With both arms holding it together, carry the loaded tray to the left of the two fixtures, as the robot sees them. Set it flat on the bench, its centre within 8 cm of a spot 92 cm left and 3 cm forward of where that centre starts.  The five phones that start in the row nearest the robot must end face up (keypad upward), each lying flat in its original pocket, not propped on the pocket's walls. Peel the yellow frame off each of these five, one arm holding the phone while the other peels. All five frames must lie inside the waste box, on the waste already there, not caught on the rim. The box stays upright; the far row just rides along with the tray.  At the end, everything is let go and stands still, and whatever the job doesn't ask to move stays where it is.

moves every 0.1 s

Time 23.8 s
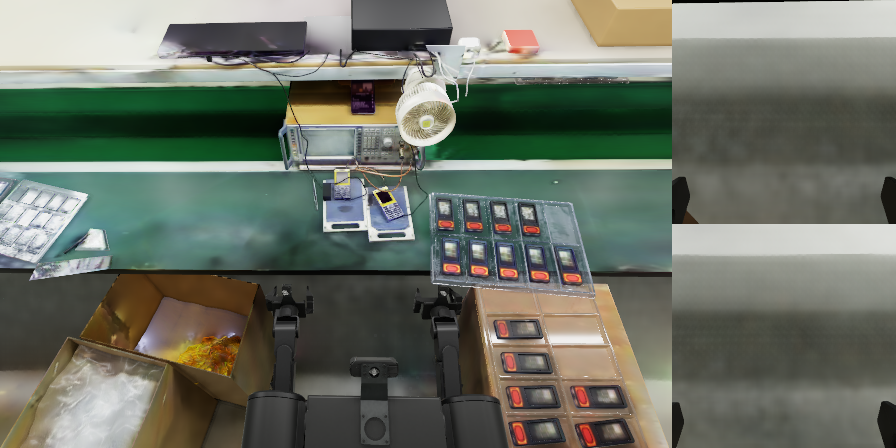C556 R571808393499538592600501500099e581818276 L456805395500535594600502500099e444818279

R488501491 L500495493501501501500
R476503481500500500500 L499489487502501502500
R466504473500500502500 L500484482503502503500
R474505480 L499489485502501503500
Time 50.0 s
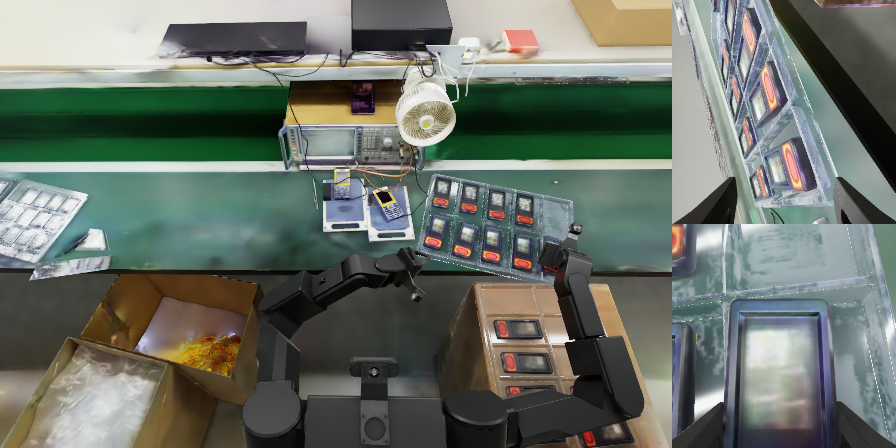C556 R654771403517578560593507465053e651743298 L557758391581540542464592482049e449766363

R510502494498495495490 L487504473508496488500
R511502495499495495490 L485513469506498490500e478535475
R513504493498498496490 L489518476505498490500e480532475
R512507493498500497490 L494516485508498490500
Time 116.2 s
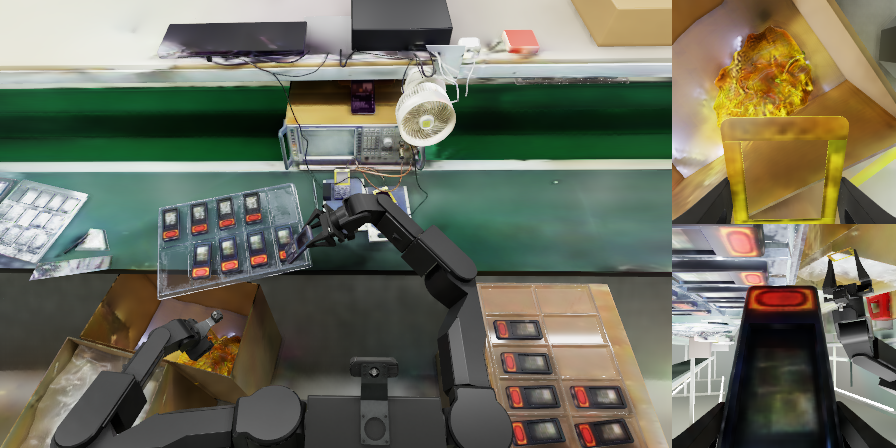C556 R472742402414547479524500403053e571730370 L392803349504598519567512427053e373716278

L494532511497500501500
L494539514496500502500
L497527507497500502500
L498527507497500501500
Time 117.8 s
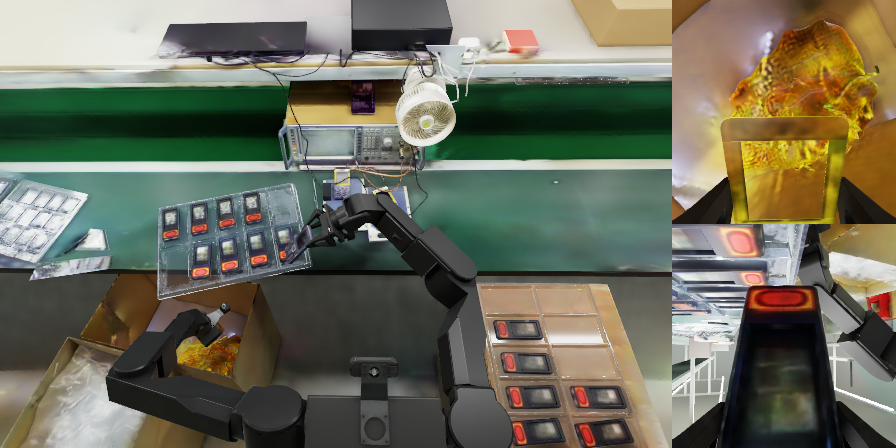C556 R472742402414547479524500403053e571730370 L382844371496599515570513430053e378739314

L499533510
L498542510498500502500
L504531505
L503532500497500501500
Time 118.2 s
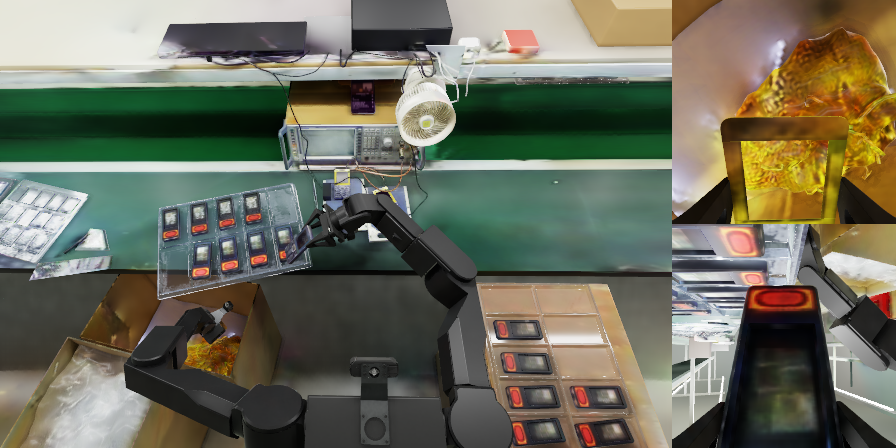C556 R472742402414547479524500403053e571730370 L382854376495599516571515431053e383746322

L501538501
L499546500497500502500
L506535497496501501500
L506533494497501501500
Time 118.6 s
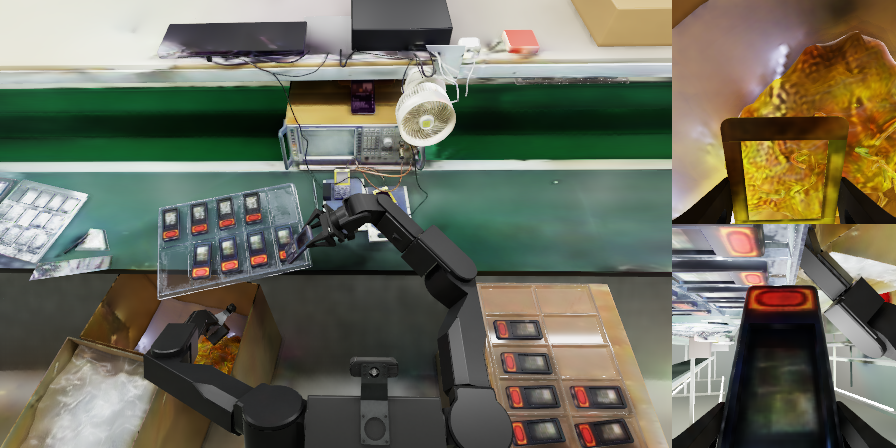C556 R472742402414547479524500403053e571730370 L381865379493599516571516432053e389755328

L505537495
L505544490496500501500
L509535491496501500500
L507528493e516525504
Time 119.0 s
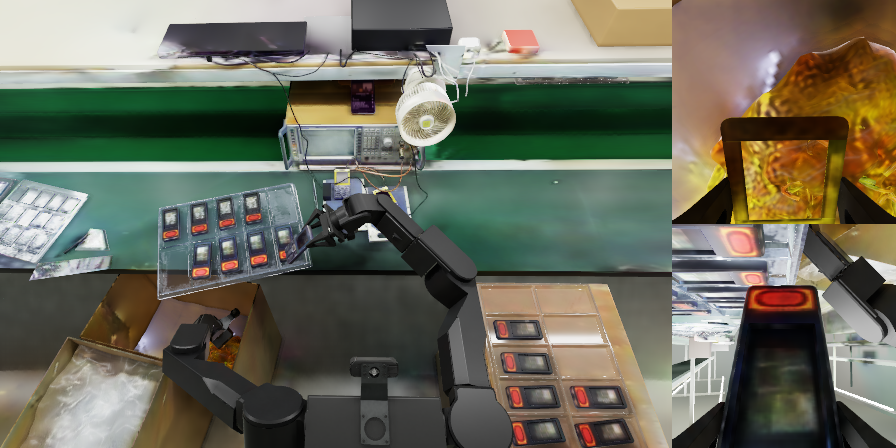C556 R472742402414547479524500403053e571730370 L382876379492599514571515431053e396764332

L504525492e514523502
L505526492
L511522495
L511519497
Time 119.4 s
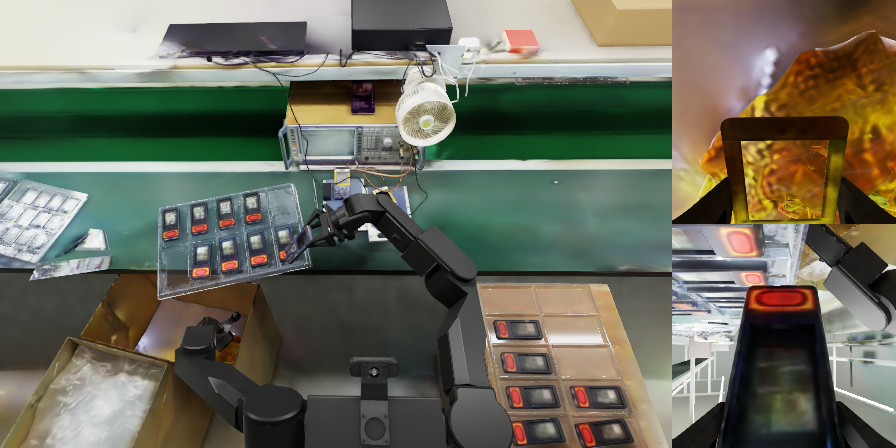C556 R472742402414547479524500403053e571730370 L381882378492599515572516432053e401770334

L508517493
L506517492498500501500
L508516491
L510517492
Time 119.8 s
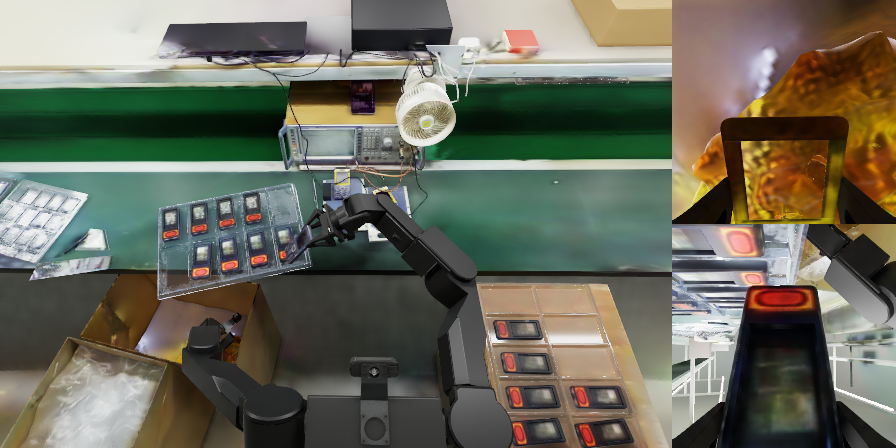C556 R472742402414547479524500403053e571730370 L381885378491599515572517433053e404773335

L510517493
L509514492
L507511491
L506509490
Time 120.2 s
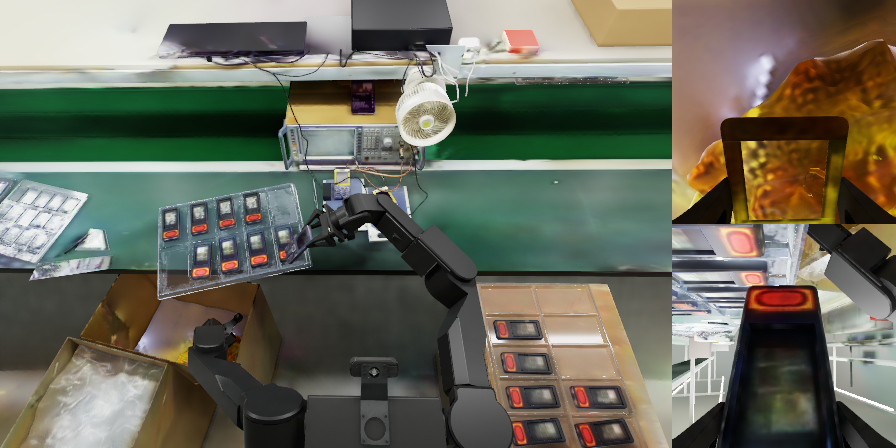C556 R472742402414547479524500403053e571730370 L382887379491598515572517433053e407775336

L506509491
L508509491498502499500
L508509491
L508508494
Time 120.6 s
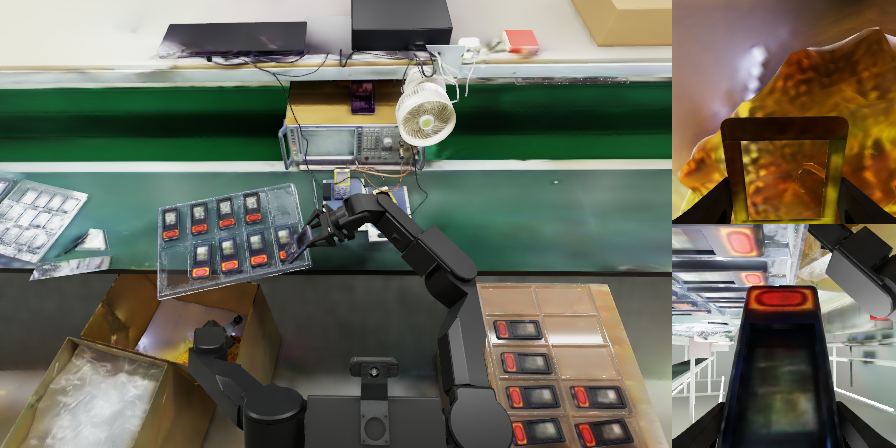C556 R472742402414547479524500403053e571730370 L382889377491599514572516432053e407776336

L507504498
L504501500
hold
hold
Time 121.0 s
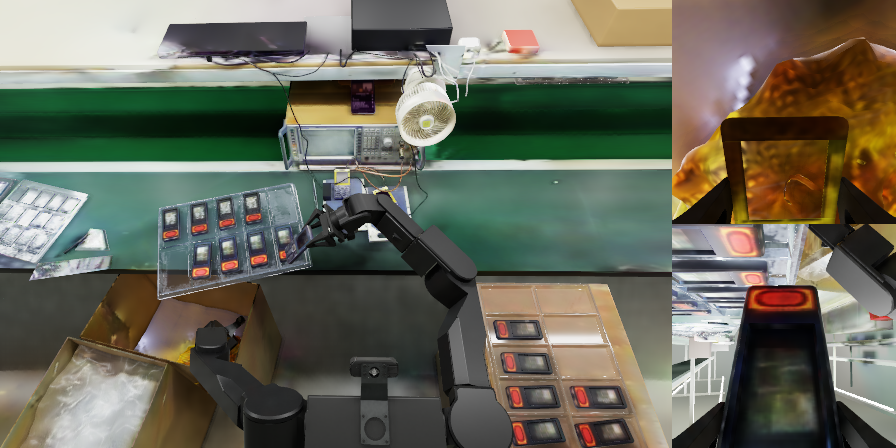C556 R472742402414547479524500403053e571730370 L384889377492599514571515432053e408776336

hold
hold
hold
L499500500500500500516
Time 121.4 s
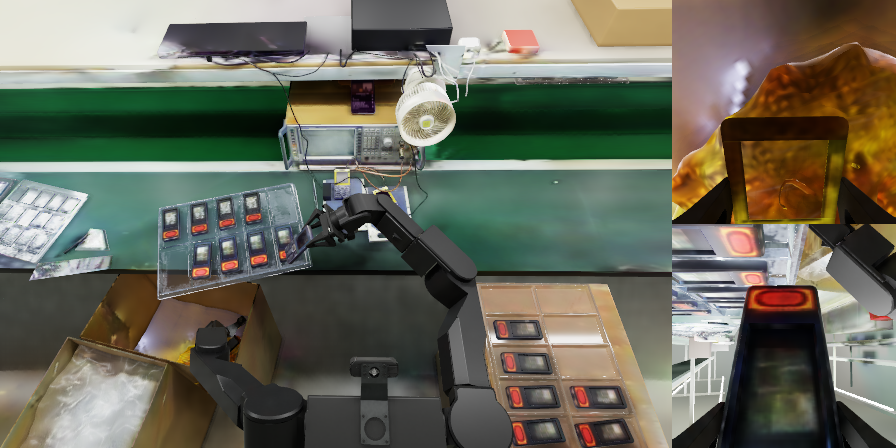C556 R472742402414547479524500403053e571730370 L385890377493599514571515431055e408776336

L498500500500500500516
L497500500500499501510
L497499499
L499500500
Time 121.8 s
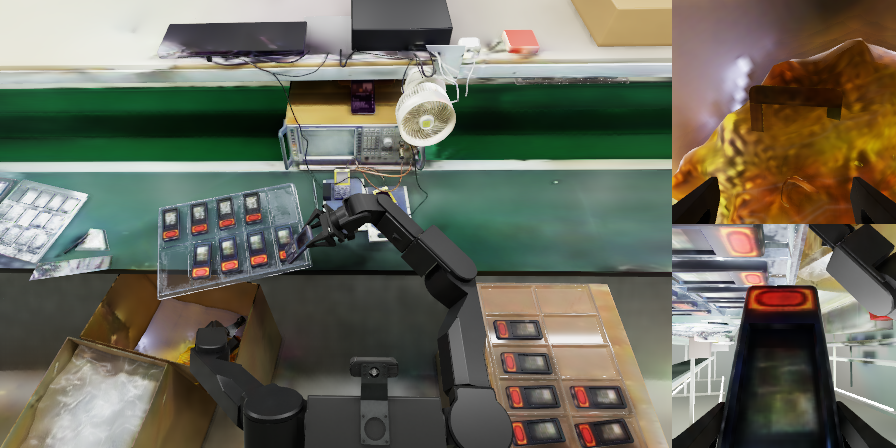C556 R472742402414547479524500403053e571730370 L384890377492599513571515431067e407776335

hold
L497476502501501497500
L494453504503502495500
L492435508506502492500
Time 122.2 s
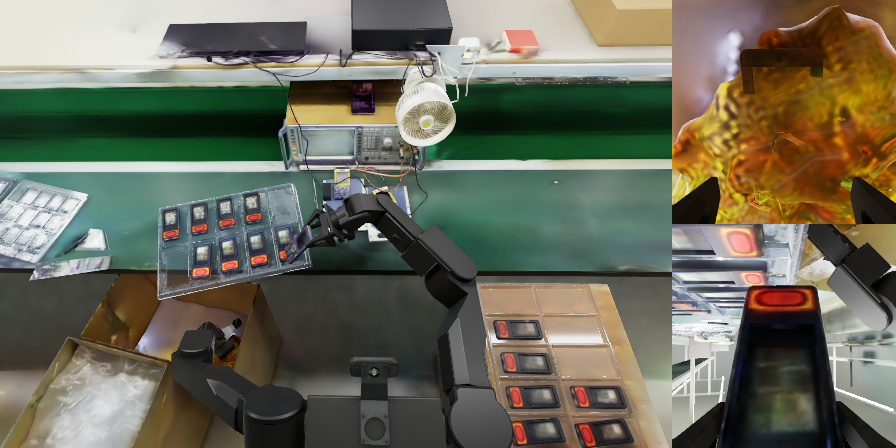C556 R472742402414547479524500403053e571730370 L380880372495599512570512430067e397767330

L499431518507502491500
L517437513507504489500
L524440506507505489500
L526440497506505489500
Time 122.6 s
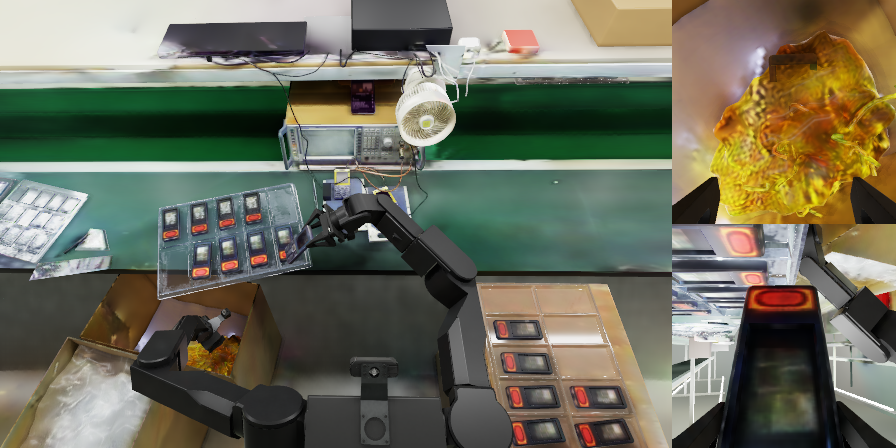C556 R472742402414547479524500403053e571730370 L382857372507598518569508428067e383749319

L521438494507504490500e476462458
L525440492507505490500e480464458
L529444488507505489500
L532449479505505489500
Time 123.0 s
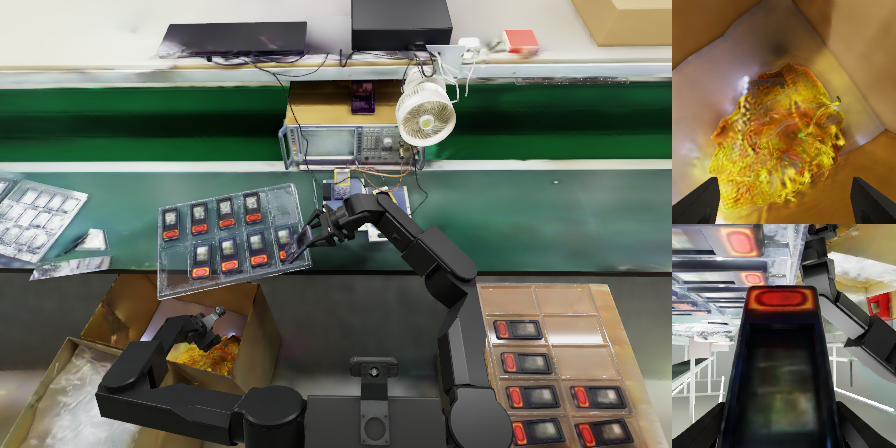C556 R472742402414547479524500403053e571730370 L389836366520595524566504425067e375734303

L530447481506505490500
L531446482506505490500
L531447482506505490500
L531444484507505490500
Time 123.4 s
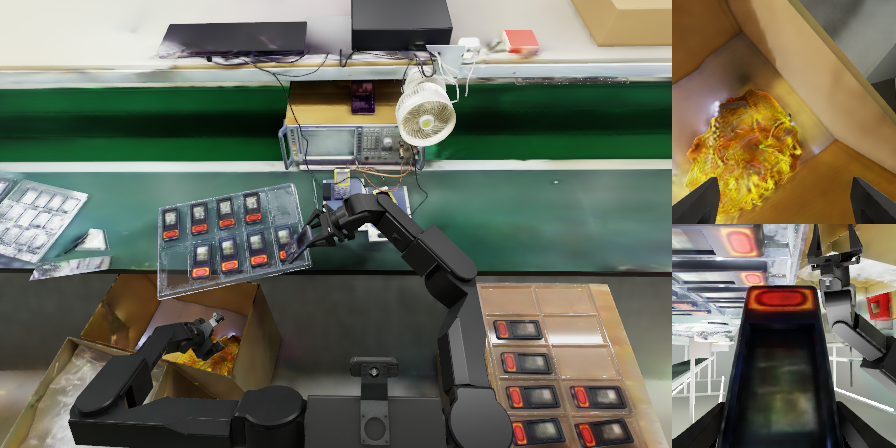C556 R472742402414547479524500403053e571730370 L399817356534590526562499422067e372721290

L531444484508504490500
L531444485508505490500
L532444486507505490500
L533443495509505488500
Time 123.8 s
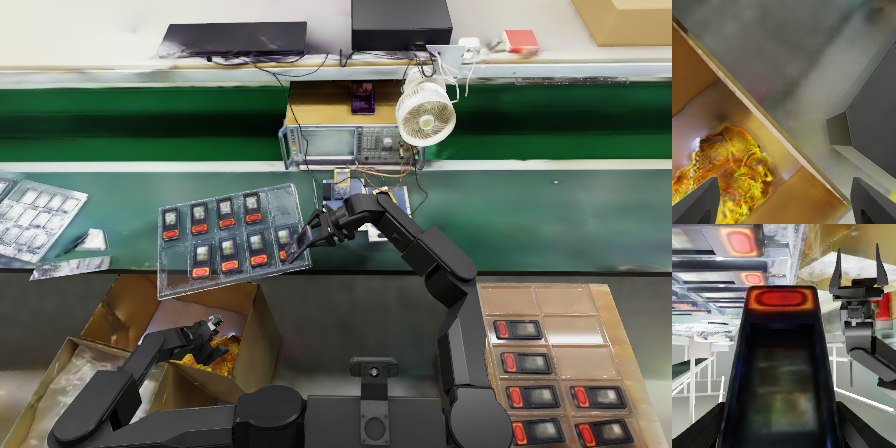C556 R472742402414547479524500403053e571730370 L410797348549582530558495419067e373711277

L535443499510507487500
L534447509510507486500e503490490
L535448516511506485500e501496498
L532458522509507486500
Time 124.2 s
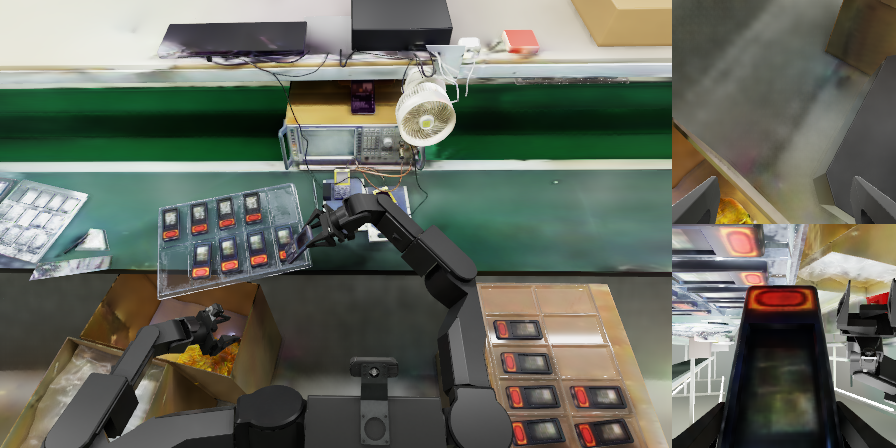C556 R472742402414547479524500403053e571730370 L423777351568565534550494414067e374708274

L534462528509508485500
L530469536509506486500
L520475537509504488500
L515478535508503489500
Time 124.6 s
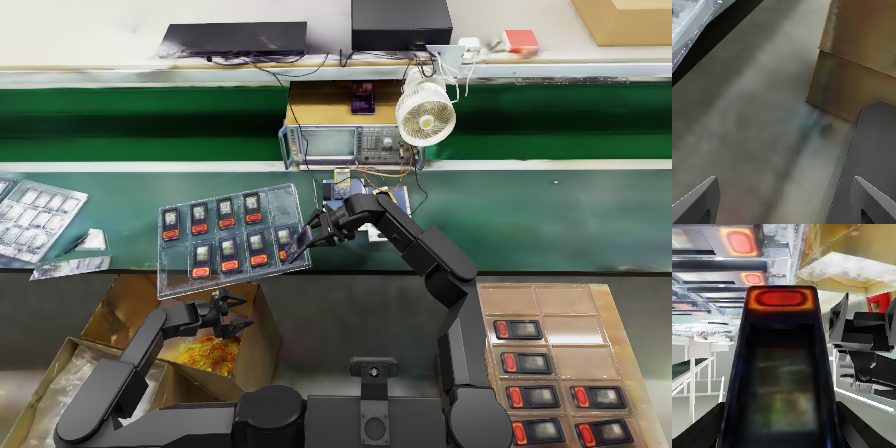C556 R472742402414547479524500403053e571730370 L434768361581549532541492409067e373716281

L509483526506502493500
L510483526506502493500
L512481531506502491500
L517479539508503489500
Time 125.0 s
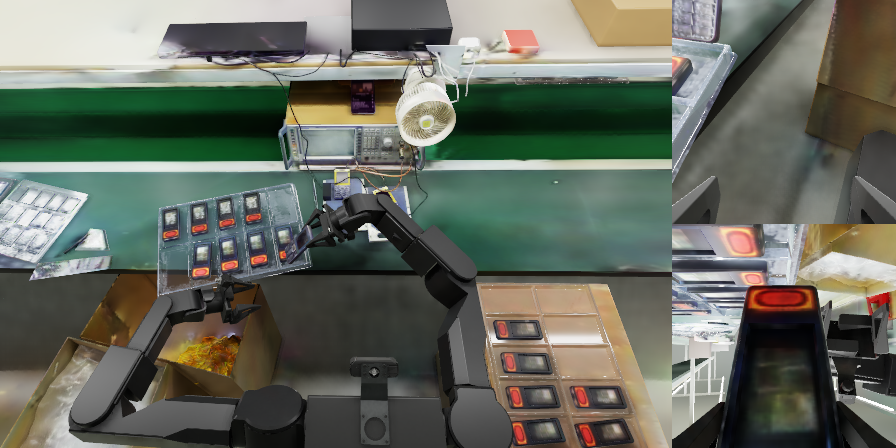C556 R472742402414547479524500403053e571730370 L438764369587539531537492407067e372722289

L511484527506502493500
L508484527505502493500
L511479531506502491500
L516478540508502489500
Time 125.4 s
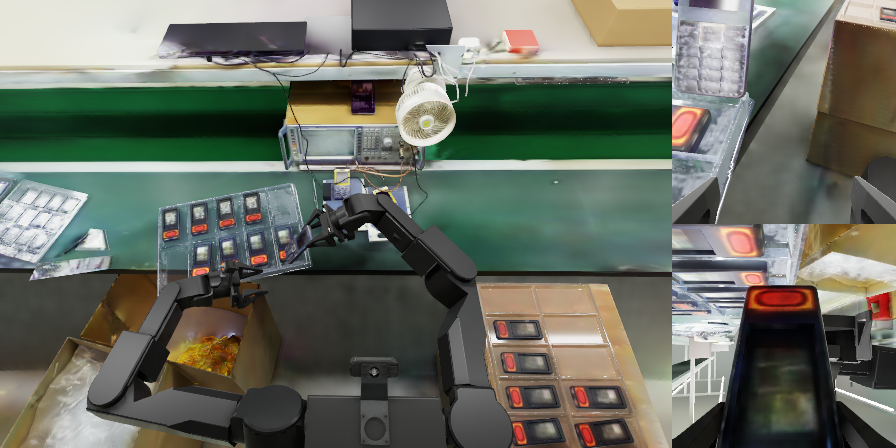C556 R472742402414547479524500403053e571730370 L445759380593525528531494405067e374730300

L512483526506502492500
L508484527505501494500
L512481531506502492500
L518478539507503489500e515526538
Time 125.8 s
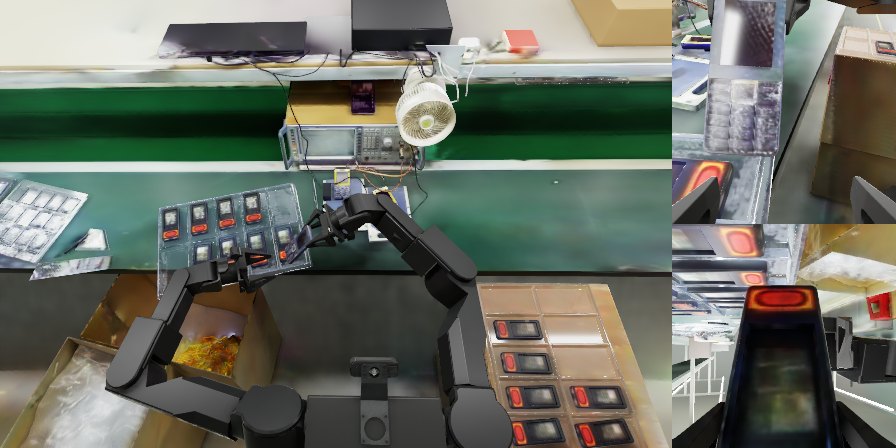C556 R472742402414547479524500403053e571730370 L450754390596514525526496403067e377736311

L514484526505502493500e511519526
L513488522504499495500
L515494517502499496500
L520492518502501496500
